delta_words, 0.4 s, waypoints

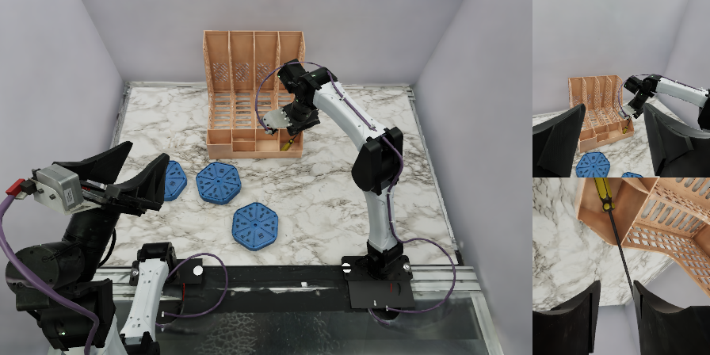R 149 802 649, -5 97 25, -45 -25 86, 36. L -182 434 277, 34 -36 87, 90 -16 -42, 70. Camera 967, 3 88 48, 100 -3 0

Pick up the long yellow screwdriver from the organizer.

R right 17 down 2 away 29 tipaway 1 ccw 15 tipright 13 L right 0 tipaway 0 open 1
